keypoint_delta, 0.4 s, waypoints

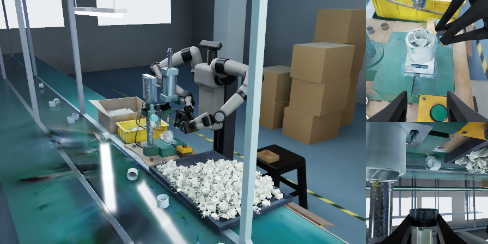R -35 665 1766, -53 54 -66, 78 0 -63, 20. L 7 644 1661, -52 47 72, 81 0 59, 35. Camera 823, 0 34 94, 100 0 0

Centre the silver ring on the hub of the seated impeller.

R470504521501501499492501505 L500500500504500503496500498
